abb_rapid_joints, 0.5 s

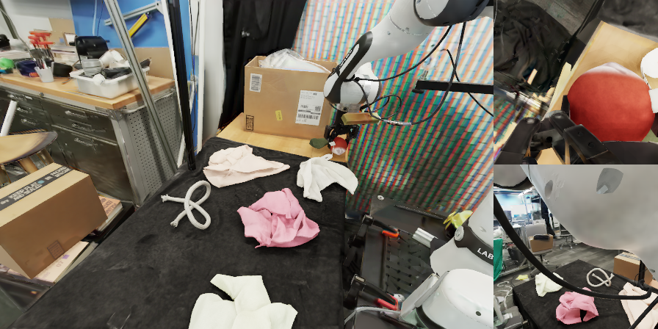R joints -28 34 -20 -115 20 145 -13, 395 -443 32, -1 1 -100, 75 67 0, 68. Camera 292 545 540, 40 -72 -56, -86 -51 4
MoveAbsJ [-28.2,34.1,-19.9,-114.5,20.0,144.5,-12.5], vmax, fine, tool0;
g_MoveTo 67.6;

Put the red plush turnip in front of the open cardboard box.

MoveAbsJ [-28.8,35.2,-19.1,-113.6,20.2,145.8,-12.9], vmax, fine, tool0;
g_MoveTo 27.5;
